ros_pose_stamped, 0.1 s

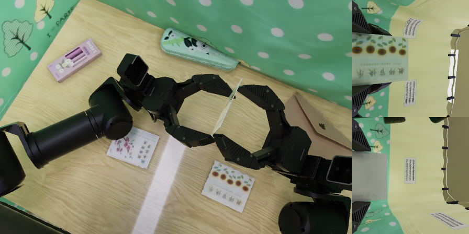R 341 -101 296, 6 88 48, 100 -7 0, 88. L 341 -103 253, -7 -85 51, -100 8 -1, 88. Camera 184 -72 765, 23 9 -97, 38 -93 0
right_pose: {position: {x: 0.3411, y: -0.1008, z: 0.2956}, orientation: {x: -0.372, y: -0.350, z: -0.628, w: 0.587}}
right_gripper: {position: 0.0876}
left_pose: {position: {x: 0.3410, y: -0.1031, z: 0.2534}, orientation: {x: 0.333, y: -0.363, z: 0.592, w: 0.637}}
left_gripper: {position: 0.0879}

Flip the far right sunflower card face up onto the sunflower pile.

right_gripper: {position: 0.0774}
left_pose: {position: {x: 0.3413, y: -0.1031, z: 0.2533}, orientation: {x: 0.333, y: -0.363, z: 0.592, w: 0.637}}
left_gripper: {position: 0.0791}
